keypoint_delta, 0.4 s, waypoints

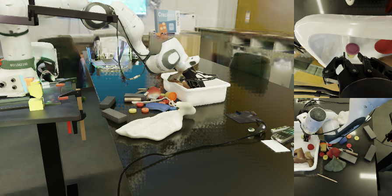R 297 417 1248, 55 84 0, -33 22 92, 54. Camera 463, 0 33 94, 100 0 0

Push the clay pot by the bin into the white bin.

R474394497502499496498501504
